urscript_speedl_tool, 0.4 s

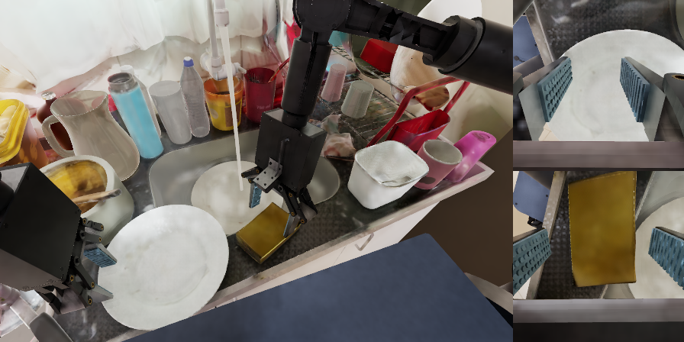R 39 412 248, -10 97 -20, -69 7 72, 83. L -222 391 129, 5 100 2, -26 -1 96, 44. Base. Head -19 47. Camera 573, 2 74 67, 100 -3 0

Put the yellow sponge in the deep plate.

speedl(in_tool([0.000, 0.000, 0.000, 0.00, 0.00, 0.00]), a=5) # right
rq_move(0) # right
speedl(in_tool([0.120, 0.022, 0.038, 0.12, -0.06, -0.56]), a=5) # left
rq_move(123) # left
set_base([0.000, 0.000, 0.009])
set_head([0.00, 0.00])
